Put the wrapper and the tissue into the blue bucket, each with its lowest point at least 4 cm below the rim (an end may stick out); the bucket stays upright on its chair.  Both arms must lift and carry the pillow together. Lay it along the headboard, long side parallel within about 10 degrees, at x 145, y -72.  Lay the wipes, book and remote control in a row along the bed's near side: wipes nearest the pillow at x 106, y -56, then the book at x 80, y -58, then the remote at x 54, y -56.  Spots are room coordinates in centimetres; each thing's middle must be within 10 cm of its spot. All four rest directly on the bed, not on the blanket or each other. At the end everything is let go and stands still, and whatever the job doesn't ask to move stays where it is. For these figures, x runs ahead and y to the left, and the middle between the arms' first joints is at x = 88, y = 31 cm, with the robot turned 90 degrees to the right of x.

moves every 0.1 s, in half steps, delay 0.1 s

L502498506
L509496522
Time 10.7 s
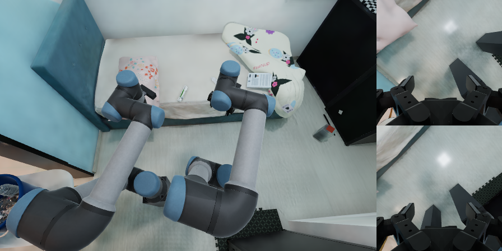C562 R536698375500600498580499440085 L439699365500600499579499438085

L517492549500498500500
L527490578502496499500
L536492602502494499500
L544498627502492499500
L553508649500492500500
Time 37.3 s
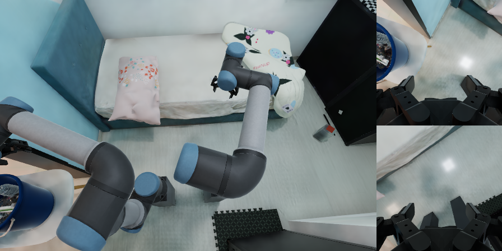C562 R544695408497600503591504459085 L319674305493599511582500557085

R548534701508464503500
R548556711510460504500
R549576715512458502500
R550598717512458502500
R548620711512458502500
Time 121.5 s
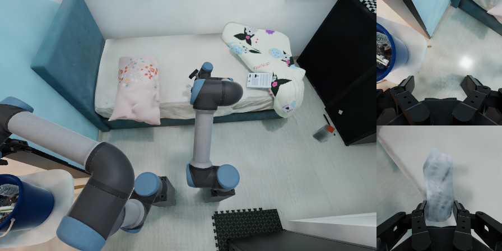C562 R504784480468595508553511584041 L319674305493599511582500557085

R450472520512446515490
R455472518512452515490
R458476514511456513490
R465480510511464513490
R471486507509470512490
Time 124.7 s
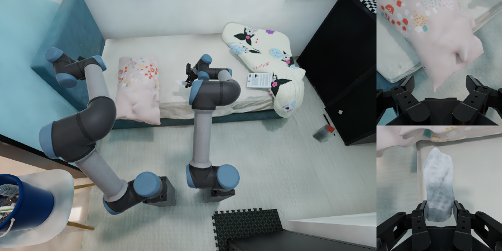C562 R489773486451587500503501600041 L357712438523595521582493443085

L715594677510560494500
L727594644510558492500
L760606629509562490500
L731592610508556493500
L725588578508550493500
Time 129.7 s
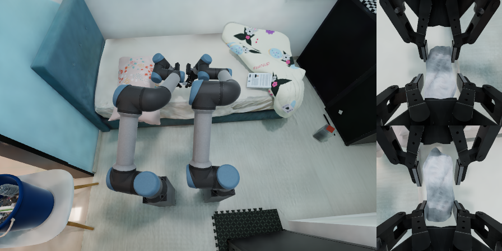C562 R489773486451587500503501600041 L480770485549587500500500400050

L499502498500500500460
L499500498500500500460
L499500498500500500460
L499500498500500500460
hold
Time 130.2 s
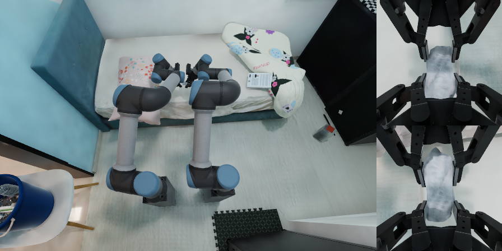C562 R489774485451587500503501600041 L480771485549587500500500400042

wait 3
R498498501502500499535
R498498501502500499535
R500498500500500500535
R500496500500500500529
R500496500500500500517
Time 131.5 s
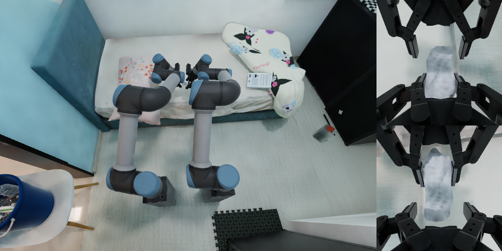C562 R489774486452587501503501600077 L480771485549587500500500400042

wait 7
L481486501
L461474500
L431454500
L416444499
L405432484499490503490
L404428469499480503490
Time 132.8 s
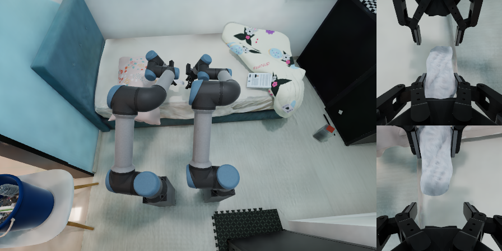C562 R489773485452588501503501600077 L468763484548587500500500400042

L409426446497468503490
L415428433497462503490
L421432422495456504490
L420432422496456506490
L420432422496456506490
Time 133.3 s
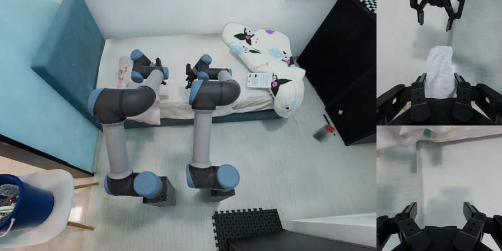C562 R489773486452588501503501600077 L449746471545589510526497404042

L420432424496458506490
L421432422495456504490
L420432422495456504490
L420434422496456506490
L420434422496458506490
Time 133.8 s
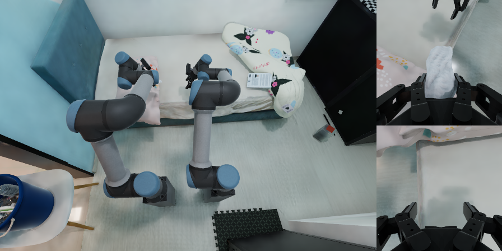C562 R489773486452588501503501600077 L431731453536591520557496418042

L421434422496456506490
L419432420497456503490
L420434422496456506490
L419434420496458506490
L421436420496456506490
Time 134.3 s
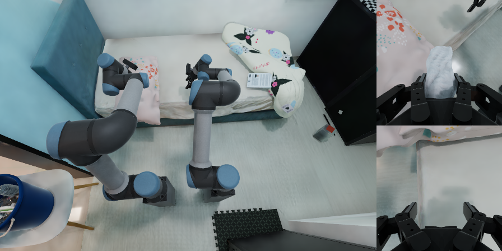C562 R489773486452588501503501600077 L414715435524593528581496442042

L420436418495456504490
L423434419495456504490
L423434419495456504490
L424434416497456503490
L424436416496456501490
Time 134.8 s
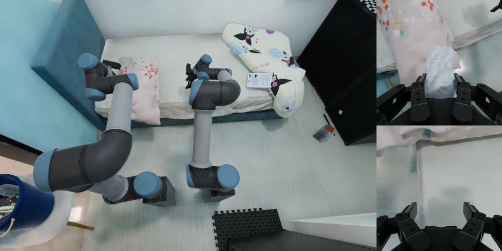C562 R489773486452588501503501600077 L396699417511594532596498472042

L425436416496456501490
L426436417496456501490
L428434417497456503490
L430434416499456503490
L432432415499456503490
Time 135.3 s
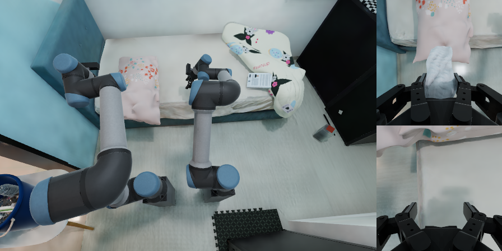C562 R489773486452588501503501600077 L379683396498595531600499510042

L432432415500456500490
L432432415500456500490
L432432415500456500490
L434432414498456501490
L434432414498456501490
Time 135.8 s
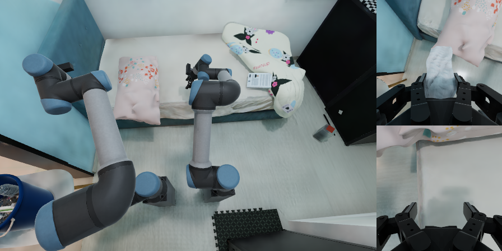C562 R489773486452588501503501600077 L366669378488595528592499539042

L434434414500454500490
L434432414501454502490
L436432414501456502490
L435432412501456502490
L435434412500456500490
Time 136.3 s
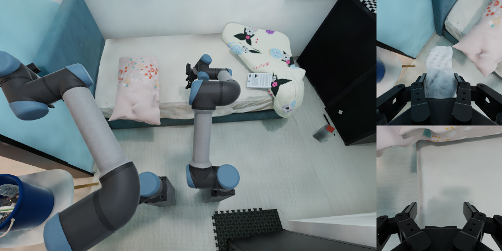C562 R489773486452588501503501600077 L351654359479595523573500568042

L433434413500456500490
L434434414498456501490
L434436414500456500490
L434436414499456498490
L431436413499456498490
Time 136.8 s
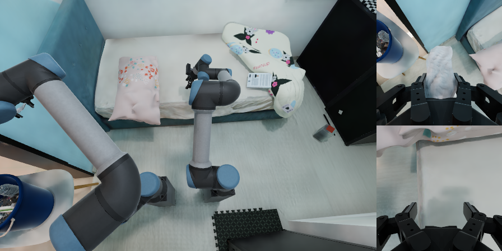C562 R489773486452588501503501600077 L337638339472595515546500589042

L431436413498456501490
L434438414498456501490
L457462446498472501490
L478486477499486498490
L494504500
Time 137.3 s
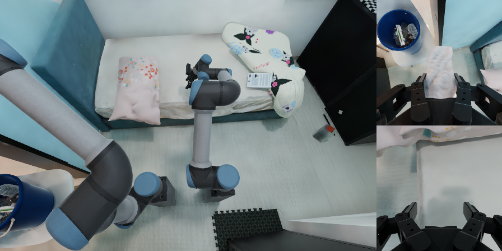C562 R489773486452588501503501600077 L325626322470595506518500598042

L496502501
L496502501
L496504501
L496502501
hold
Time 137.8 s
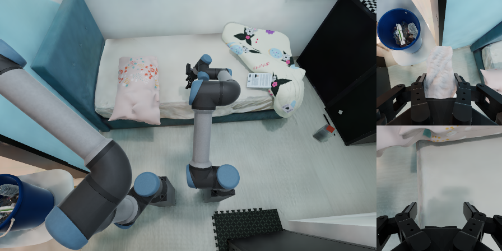C562 R489773486452588501503501600077 L325626322470595505517500598042

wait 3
L490506502
L465522505
L426546508501496502490
L387576508501494502490
L354604502501492504490
L331632487501492504490
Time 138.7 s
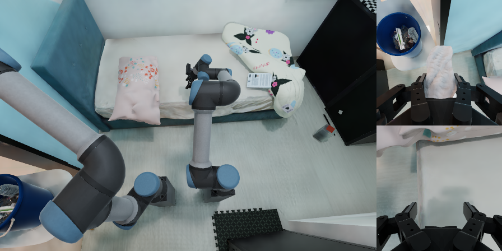C562 R489773486452588501503501600077 L310635323469595505515500599042

L315658468501490504490
L307686443501488502490
L310706418501488504490
L322724392501488504490
L341734372500488504490
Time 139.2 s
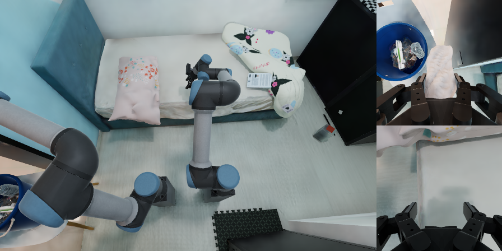C562 R489773486452588501503501600077 L264679310464593503505499600042

L406654410499492503490
L424656401499492503490
L433672385501490502490
L424728341500488504490
L448708348500490504490
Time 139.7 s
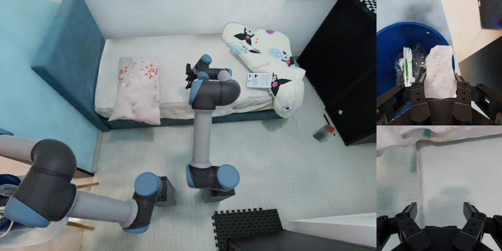C562 R489773486452588501503501600077 L244716286462593500498499600042

L471684361499492503490
L486652385501492502490
L499614412
L503572447
L503534475
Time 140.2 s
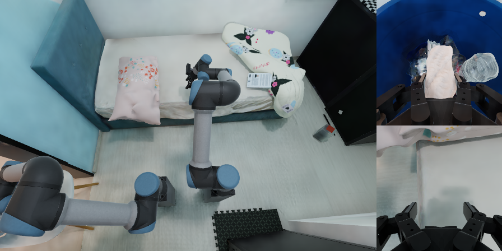C562 R489773486452588501503501600077 L239752258460591497492500600042

L502512495
L504506499
L502504499
L502504499
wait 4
L500502500498498501520
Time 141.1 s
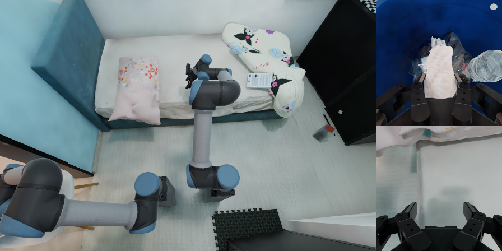C562 R489773486452588501503501600077 L239754258460592497492499600042

L500502500498498501520
L500500500498500501520
L501500502500500500514
hold
hold
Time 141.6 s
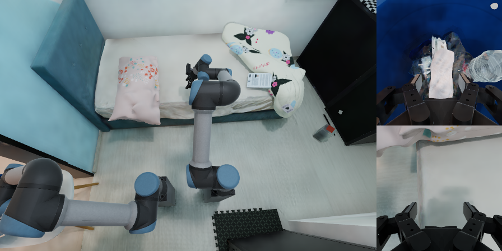C562 R489773486452588501503501600077 L239754258460591497492500600061

hold
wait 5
L509478501
L518456502
L531424503
L538408504
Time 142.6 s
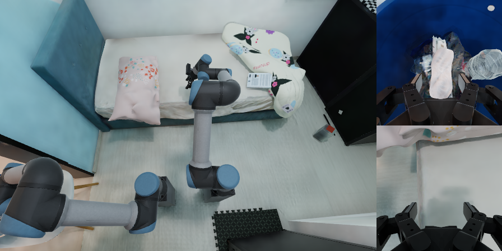C562 R489773486452588501503501600077 L242748258460591496491500600061

L552394507500502500500
L560392510500504500500
L575398522499510498507
L583406529501512497507
L593418538501516497514
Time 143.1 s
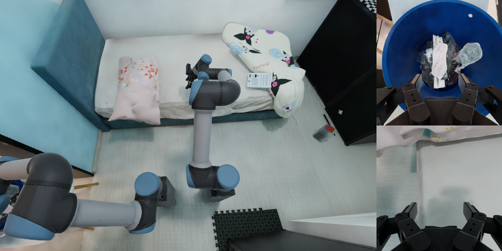C562 R489773486452588501503501600077 L254728260460592497495500600064

L596424541501518497507
L596428548504516499514
L595428550506514500508
L592428558514506503510
L588428564519502503500
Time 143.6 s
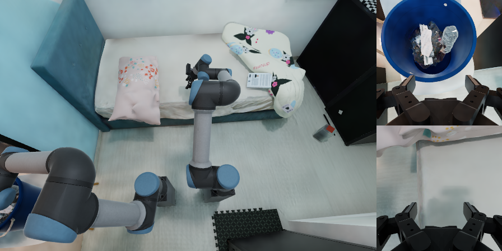C562 R489773486452588501503501600077 L275712270462592505506498600082

L580428571527492504500
L575430574532488505500
L567434577537482507500
L562436574537482507500
L557438574537480507500
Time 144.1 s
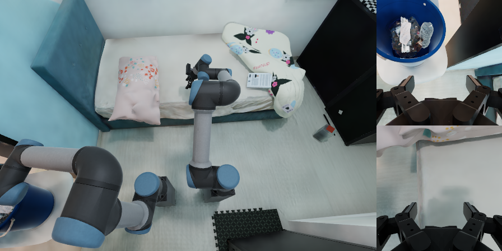C562 R489773486452588501503501600077 L294695288456587524497472596085

L557438574535480507500
L558438576535480507500
L559436573537480507500
L559436573537480507500
L559438573537480507500
